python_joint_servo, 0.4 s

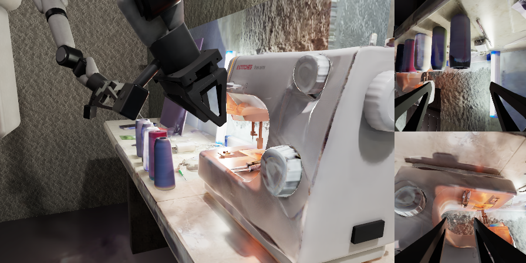R joints -86 74 -112 -94 -88 -11 2, 380 -359 191, 53 11 -84, -20 98 1, 39. L joints -69 71 -121 -119 -122 22 -24, 300 147 150, 70 -39 -60, 48 88 0, 89. Camera 225 -769 256, 30 93 -20, 95 -31 0
right.servo_j([-1.509, 1.291, -1.959, -1.649, -1.544, -0.198, 0.043])
right.gripper.move(0.039)
left.servo_j([-1.211, 1.234, -2.120, -2.074, -2.122, 0.383, -0.411])
left.gripper.move(0.089)

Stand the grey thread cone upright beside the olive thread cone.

finish()
